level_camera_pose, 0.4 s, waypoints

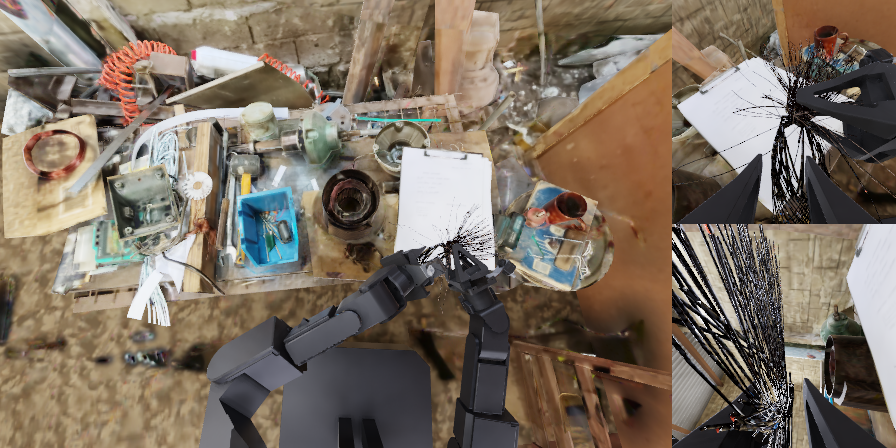R 260 668 115, -44 -18 88, -7 98 17, 32. L 195 657 97, 70 46 55, 53 17 -83, 34. Camera 885, 0 97 25, 100 0 0
R565667279456482588493598517032 L549664274570546555553517417034

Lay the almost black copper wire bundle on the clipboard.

R565667279456483588492598516000 L549664274570546555553517417000
